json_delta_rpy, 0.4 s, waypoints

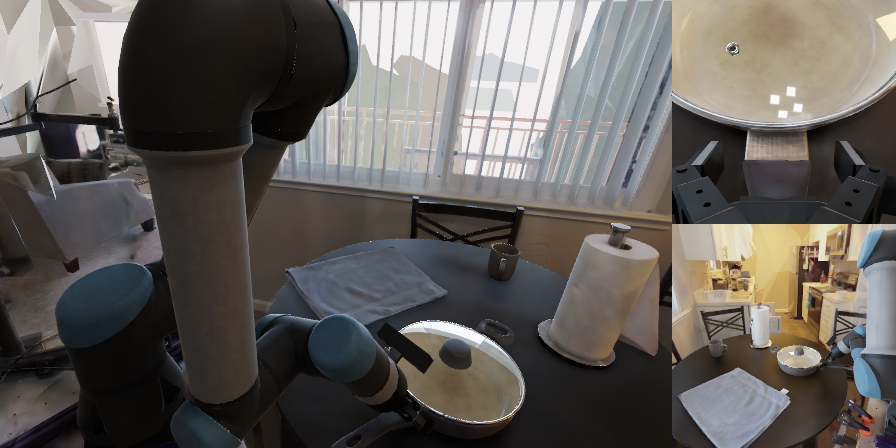R 403 -216 71, 57 4 -82, 8 -100 0, 77. Camera 46 -497 613, 51 76 -40, 84 -55 3

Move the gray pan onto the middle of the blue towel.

{"arm": {"position": {"x": 1.8, "y": 1.6, "z": -24.9}, "rotation": {"roll": 0.4, "pitch": -4.0, "yaw": 1.1}}}
